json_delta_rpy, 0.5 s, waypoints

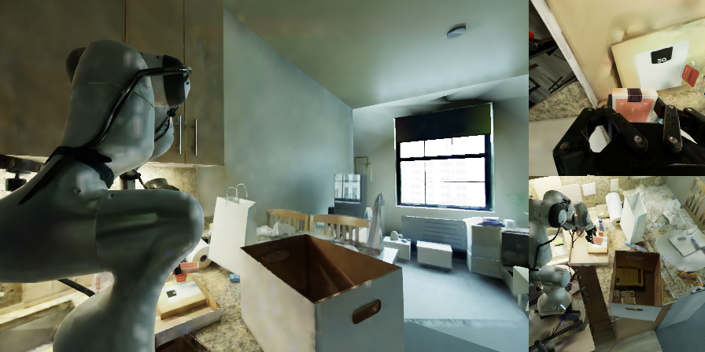R 342 386 160, 18 -14 -97, 58 81 -1, 67. Camera -107 -349 498, 81 59 1, 59 -81 -1

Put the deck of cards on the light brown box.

{"arm": {"position": {"x": -8.9, "y": 35.2, "z": -103.4}, "rotation": {"roll": -1.4, "pitch": -2.7, "yaw": -1.7}, "grip": 0.31}}
